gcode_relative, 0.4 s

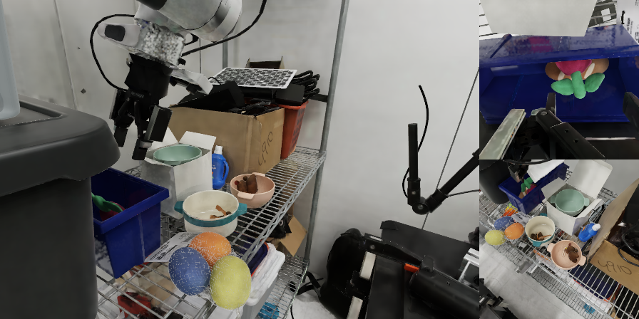R 769 71 200, 14 33 -94, -99 10 -11, 70. Camera 347 328 365, 52 -77 -37, -82 -57 3

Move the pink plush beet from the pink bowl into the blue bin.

G91 G1 X-0.3 Y-0.1 Z0.8 A0.1 B-0.1 C-0.1 S70.3
